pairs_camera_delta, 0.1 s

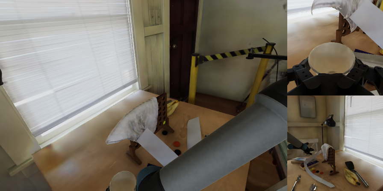R -66 307 465, -4 -6 100, 99 -13 3, 85. Camera 581, -10 -87 -48

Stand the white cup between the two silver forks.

position x=-5 y=-46 z=-23 rotation rx=+0.1 ry=+0.0 rz=+0.1 grip=+1
